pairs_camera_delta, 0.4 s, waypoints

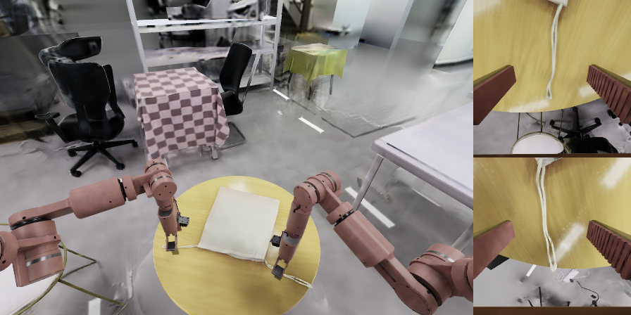R 149 344 713, -2 79 62, 56 -51 66, 81. L -205 293 782, 2 80 60, 11 60 -79, 81. Base. Camera 740, 0 -79 -61

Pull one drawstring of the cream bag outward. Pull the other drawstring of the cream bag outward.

R: position x=-6 y=+6 z=+0 rotation rx=-0.5 ry=-0.4 rz=-1.4 | L: position x=+4 y=+4 z=+2 rotation rx=-0.1 ry=+0.7 rz=+2.0 | base forward=+0 left=+0 turn_left=+0.0
